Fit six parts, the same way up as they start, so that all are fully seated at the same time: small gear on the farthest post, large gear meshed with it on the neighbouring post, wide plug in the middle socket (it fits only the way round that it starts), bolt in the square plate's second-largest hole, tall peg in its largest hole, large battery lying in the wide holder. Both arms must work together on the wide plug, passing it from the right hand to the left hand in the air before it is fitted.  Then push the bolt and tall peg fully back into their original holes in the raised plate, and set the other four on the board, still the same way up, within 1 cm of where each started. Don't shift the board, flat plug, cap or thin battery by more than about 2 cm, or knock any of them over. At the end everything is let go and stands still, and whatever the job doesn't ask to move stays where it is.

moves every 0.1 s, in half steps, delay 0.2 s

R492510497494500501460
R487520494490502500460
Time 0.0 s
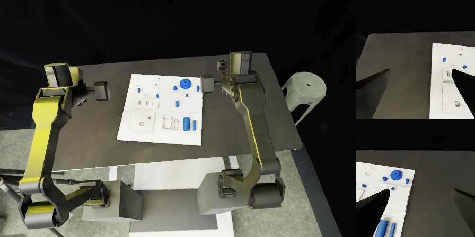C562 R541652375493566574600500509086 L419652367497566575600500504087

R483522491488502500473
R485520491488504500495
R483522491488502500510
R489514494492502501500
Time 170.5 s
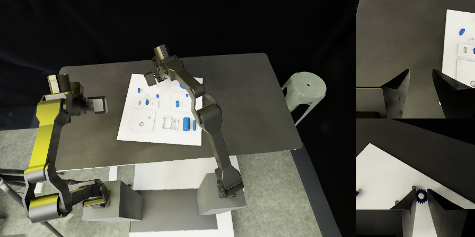C562 R480702421473581552589500546012 L412674361497582556600500506032

R525496484
R518498489500504500490
R516502491
R521504487500504500490
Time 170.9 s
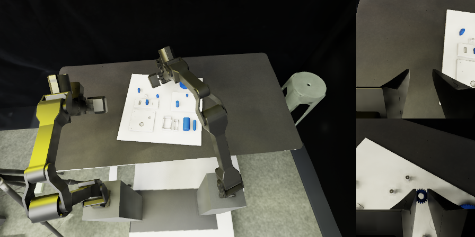C562 R485701417475581552590500544012 L412674361497582556600500506032

R523508484
R525506486500504500490
R525506486
R522504488
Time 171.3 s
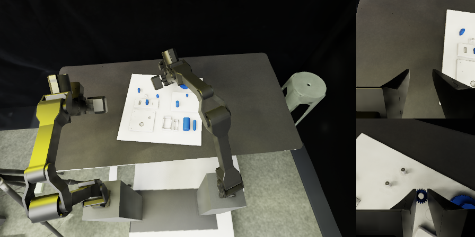C562 R488702415475581552591500542012 L412674361497582556600500506032

R519504487500502500490
R514504492
R509508494
R509512495
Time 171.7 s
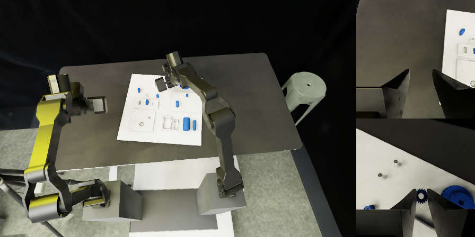C562 R493703413476582553591500540012 L412674361497582556600500506032

R509510495500502500490
R509510495
R507510493
R507510495
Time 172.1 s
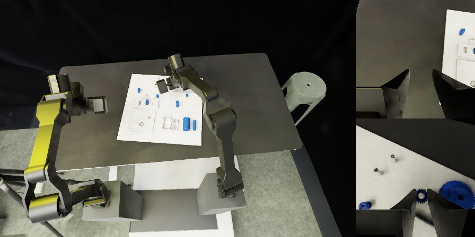C562 R494705411477582553592500540012 L412674361497582556600500506032

R507508497
R507506497500502498490
R505506497
R502506498
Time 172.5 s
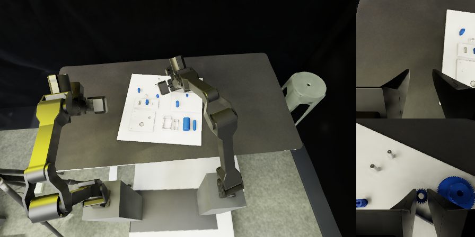C562 R496707411477582553592500539012 L412674361497582556600500506032

R502508500
R500508500
R502510500
R502510500
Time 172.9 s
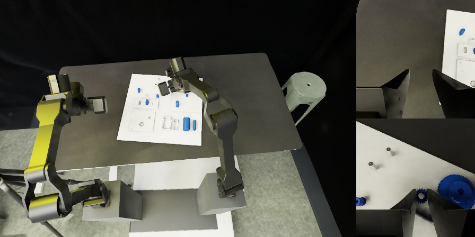C562 R496708410478582553592500539012 L412674361497582556600500506032

R502510500
R500510500
R500510500
R500506500
